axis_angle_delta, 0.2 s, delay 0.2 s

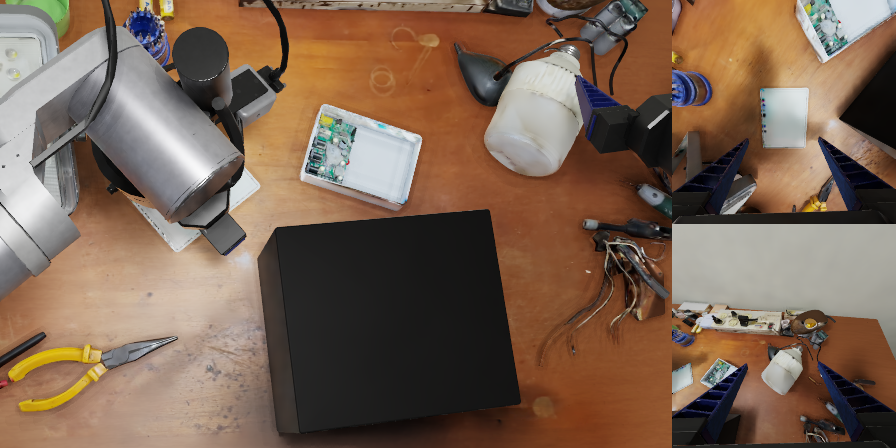R 433 -213 218, 78 14 -61, 16 -99 -2, 103. L 369 185 50, 14 -15 -98, -76 -65 -1, 103. Camera 146 204 847, 22 -21 -95, -4 -98 20

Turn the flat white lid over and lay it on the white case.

left position: 0.2 -0.1 -0.8; rotation: 0.50 0.83 -0.24 2.1
